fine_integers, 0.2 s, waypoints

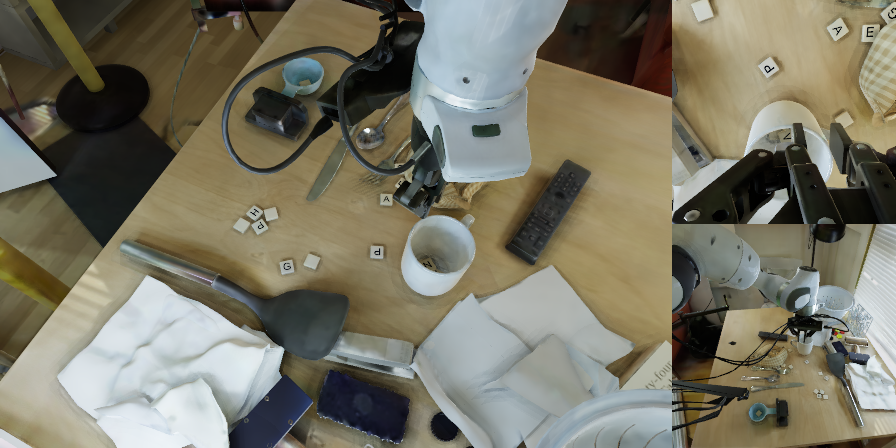R 681 107 134, -1 1 -100, -78 63 1, 25. Camera 961 -1 596, -47 0 -88, 0 100 0
68136,10694,13414,13451,-28315,-168,2454

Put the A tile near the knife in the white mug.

64296,9197,12215,16238,-26782,-25,2438
